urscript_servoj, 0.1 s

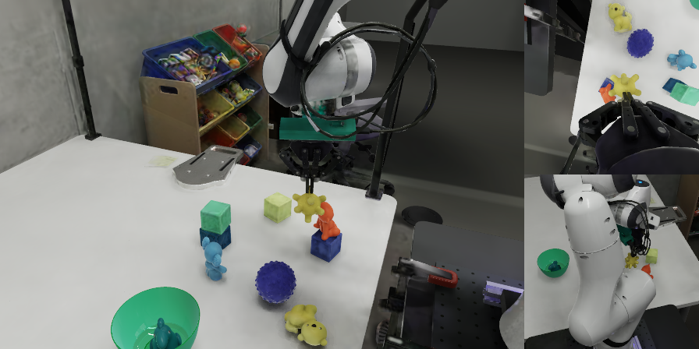R joints 26 20 -49 -140 29 147 29, 424 -210 204, -3 2 -100, 97 26 -3, 5. Camera 242 506 644, 33 -81 -49, -93 -38 0
servoj([0.4560, 0.3482, -0.8626, -2.4371, 0.5042, 2.5649, 0.5138])
rq_move(241)

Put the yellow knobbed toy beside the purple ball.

servoj([0.4554, 0.3383, -0.8043, -2.5180, 0.5718, 2.6847, 0.4946])
rq_move(255)
